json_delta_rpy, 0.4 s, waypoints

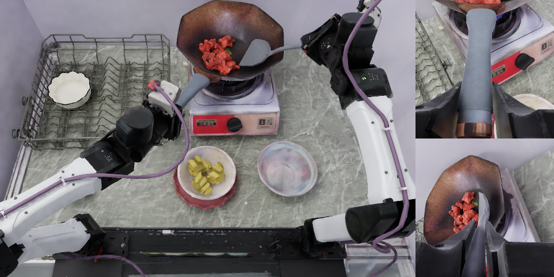R 418 -250 386, 95 0 -32, -18 -81 -55, 12. L 287 74 258, 86 -46 -22, -47 -88 -1, 35. Camera -179 23 956, 48 -4 -87, -1 -100 4

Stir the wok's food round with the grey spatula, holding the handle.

{"right": {"position": {"x": 3.5, "y": 19.3, "z": 25.7}, "rotation": {"roll": -6.8, "pitch": -10.5, "yaw": 10.9}, "grip": 0.00}, "left": {"position": {"x": 3.9, "y": -1.8, "z": 10.5}, "rotation": {"roll": -1.0, "pitch": -2.0, "yaw": 0.0}, "grip": 0.00}}
